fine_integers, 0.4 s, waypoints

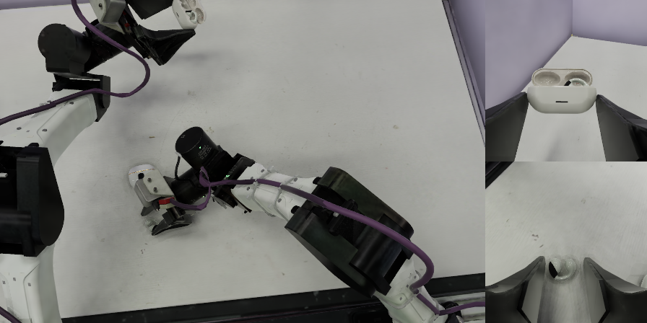R 244 154 28, -44 87 -24, 89 45 -1, 37. L 575 51 201, 33 -92 20, -94 -34 -2, 68. Camera 135 -11 771, 27 -3 -96, -11 -99 0
24435,15433,2768,-9953,-15986,-7665,3744,57487,5093,20054,12756,-9139,15833,6817

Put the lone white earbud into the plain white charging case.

24280,14949,2224,-9793,-15938,-7494,3790,57487,5093,20054,12756,-9139,15833,2746
